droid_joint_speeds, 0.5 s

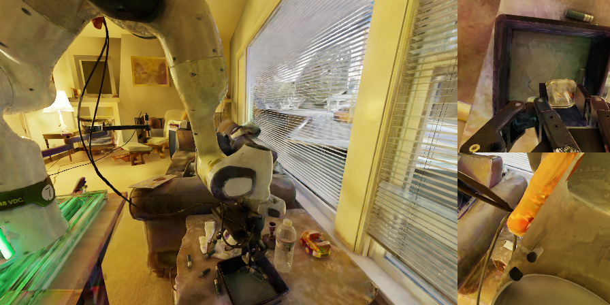R joints -13 47 5 -120 -19 165 -3, 529 -47 124, -2 0 -100, -23 97 0, 35. Camera 346 -469 579, 26 93 -27, 96 -26 2

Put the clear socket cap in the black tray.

[0.01, 0.29, -0.05, 0.18, -0.01, 0.13, -0.01, 1.00]
